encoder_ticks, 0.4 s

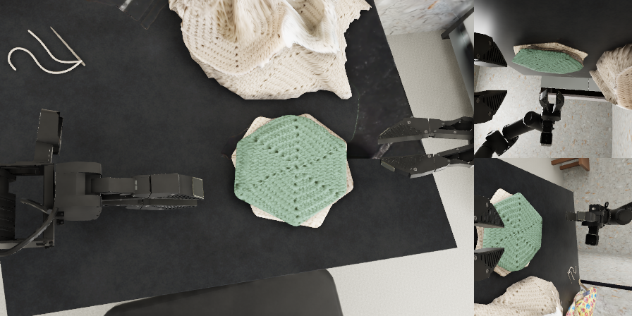R joints 40 -64 -9 -109 -36 -14 58, 300 -219 88, 15 89 -44, 99 -17 0, 28. L joints 83 124 32 -101 132 27 -51, 285 88 94, -14 -97 -18, 6 -18 98, 32. Camera 175 169 734, 22 -23 -95, -20 -96 18
2507,1317,1940,808,1641,1889,2706,28,2994,3459,2410,901,3544,2357,1463,32

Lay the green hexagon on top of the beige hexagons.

done
